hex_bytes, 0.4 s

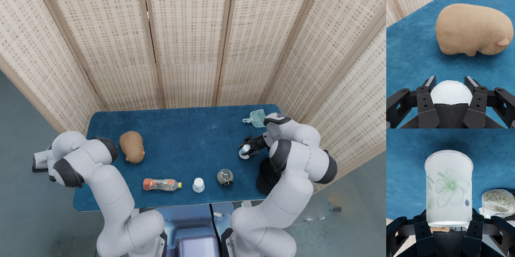R 319 1165 610, -77 63 -8, 12 1 -99, 46. L -559 1161 587, 61 64 47, 60 2 -80, 46. Camera 1256, 1 84 55, 100 -1 0

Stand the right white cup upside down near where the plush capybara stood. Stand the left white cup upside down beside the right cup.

73D80275A8008008007699C98006767EB8017FF757
